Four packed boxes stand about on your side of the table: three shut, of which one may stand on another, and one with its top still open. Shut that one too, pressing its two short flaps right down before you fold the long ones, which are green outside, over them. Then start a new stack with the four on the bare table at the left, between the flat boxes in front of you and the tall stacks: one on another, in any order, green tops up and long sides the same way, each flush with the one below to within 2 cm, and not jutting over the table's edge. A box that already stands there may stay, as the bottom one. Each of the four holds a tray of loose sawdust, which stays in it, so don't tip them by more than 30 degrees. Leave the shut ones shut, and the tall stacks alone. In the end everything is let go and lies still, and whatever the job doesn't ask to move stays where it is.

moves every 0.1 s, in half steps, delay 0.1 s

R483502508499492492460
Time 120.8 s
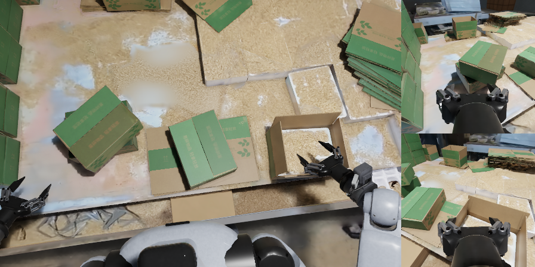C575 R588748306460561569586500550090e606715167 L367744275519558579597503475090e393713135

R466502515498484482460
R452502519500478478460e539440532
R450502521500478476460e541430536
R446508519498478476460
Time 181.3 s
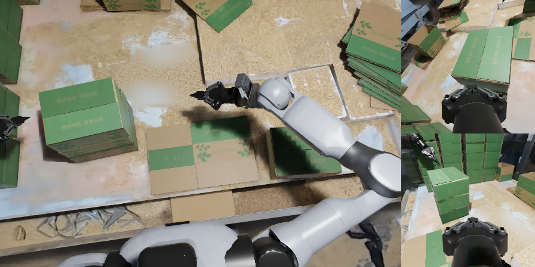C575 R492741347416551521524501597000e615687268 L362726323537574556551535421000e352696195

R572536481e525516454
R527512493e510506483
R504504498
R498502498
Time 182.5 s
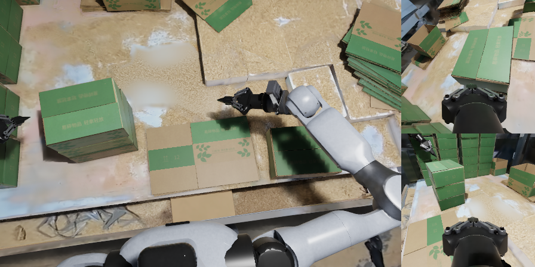C575 R518747349417550526530500595000e623691253 L362726323537574556551535421000e352696195

R716528534506530503500e522512420
R744548491504530496500e517514409
R819562428509532495500e513524373
R763562444501534494500e508518398
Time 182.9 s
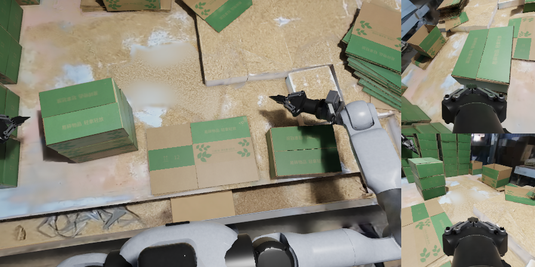C575 R571754351424547545549494587000e628694233 L362726323537574556551535421000e352696195

R723568402499528494500e499522409
R727570346501522490500e493524395
R687572378495526493500e492518417
R617552397494518495500e492514445
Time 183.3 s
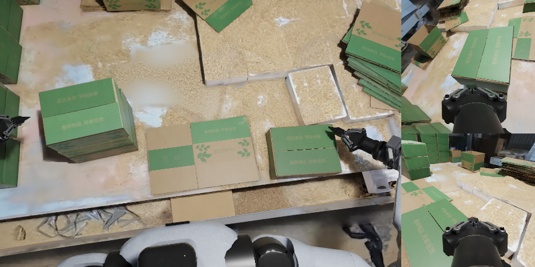C575 R621770327438551559565492576000e628699211 L362726323537574556551535421000e352696195

R573530419498508496500e492510459
R558528440496510498500e493508469
R513506489
R497498506
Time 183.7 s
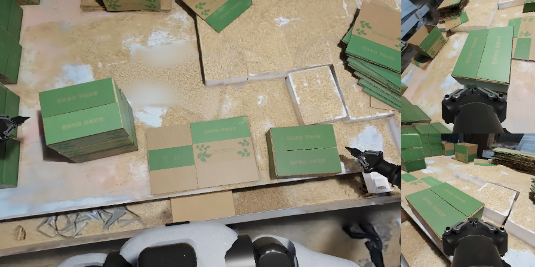C575 R634776314443554562570492571000e626701203 L362726323537574556551535421000e352696195

hold
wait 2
L521494510500504502500e499490508
L585480535501514506500e497466530
L677474556503526510500e496444562
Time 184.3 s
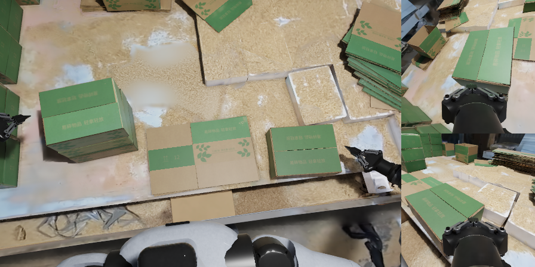C575 R634776314442553562569492572000e627701204 L366724325537574556549536421000e352694198

L762490553501540510500e499434592
L822522521495550506500e508440619
L704528495494532503500e506470577
L701542462492532501500e512482580
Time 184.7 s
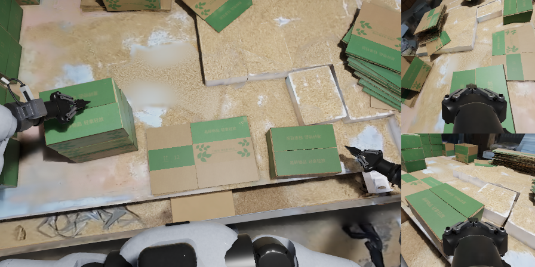C575 R634776314442553562569492572000e627701204 L415722334546576546526538411000e352682215

L741550440490536497500e520488601
L755560405488544497500e525494609
L650542425492528497500e517506566
L558518464496512498500e507506527
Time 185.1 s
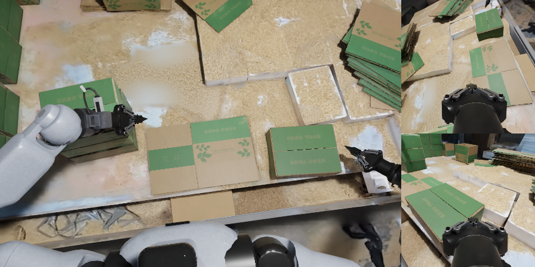C575 R634776314442553562569492572000e627701204 L458731322556577530505533406000e355680232

L511504493
hold
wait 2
L508506503e503500510
L531520513498502498500e511500533
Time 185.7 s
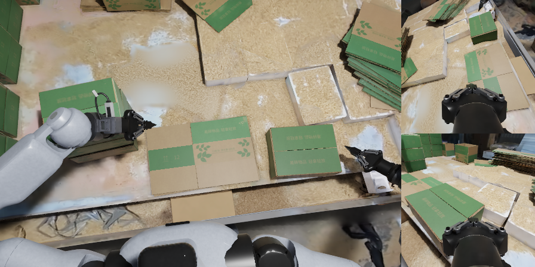C575 R634776314442553562569492572000e627701204 L463732320558577528503532405000e357681236

L564540525498506496500e526504565
L595562532497508494500e539514592
L626580529495510489500e555526610
L655592520493510485500e572542622
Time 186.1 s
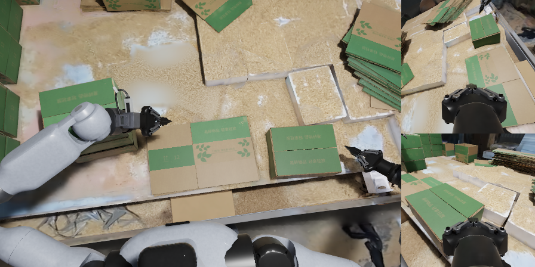C575 R634776314442553562569492572000e627701204 L479741326562574525500532405000e363683249

L676602506492510483500e588560624
L694604488492508479500e603578617
L702598468490506477500e614592602
L700588448488504477500e620600583
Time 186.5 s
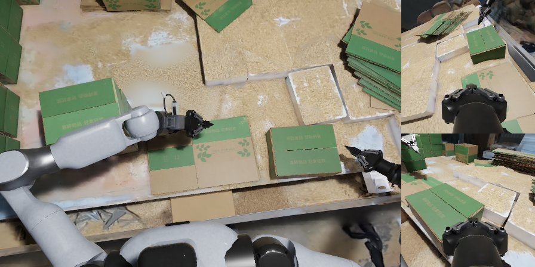C575 R634776314442553562569492572000e627701204 L516759327573565519499529404000e381695273

L689572437488502477500e620600563
L670556431488500479500e612592542
L641540436488498481500e598578526
L606526446489498485500e575558514
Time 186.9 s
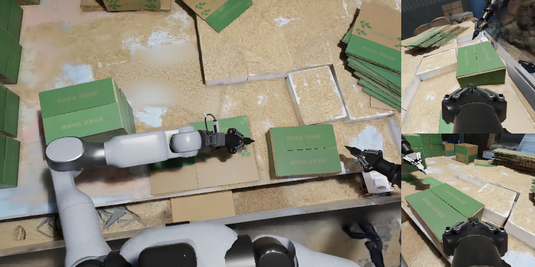C575 R634776314442553562569492572000e627701204 L554772315583553515503522402000e403713285

L562516468495498491500e546536505
L524508486e518514502
L502504498
hold
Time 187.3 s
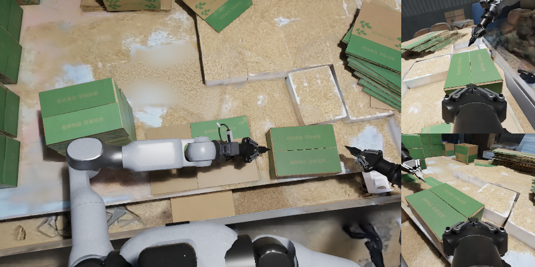C575 R634776314442553562569492572000e627701204 L565774310586549514505518402000e412720287

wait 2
R500510500 L500514500
R498522500 L502524500
R498528498 L502530498e515474514
R498530498 L502530496e518462518
